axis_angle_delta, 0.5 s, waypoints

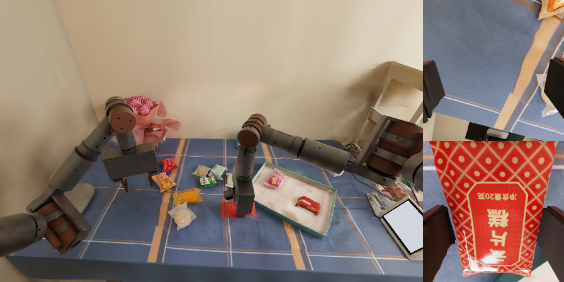R 575 -94 65, 0 0 -100, 100 2 0, 57. L 615 248 124, 0 0 -100, 34 -94 0, 72. Base. Camera 144 0 639, 82 0 -58, 1 -100 1

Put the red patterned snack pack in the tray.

right gripper: 5.5
left position: 0.0 0.0 0.0
base: 0.9 -2.4 0.0
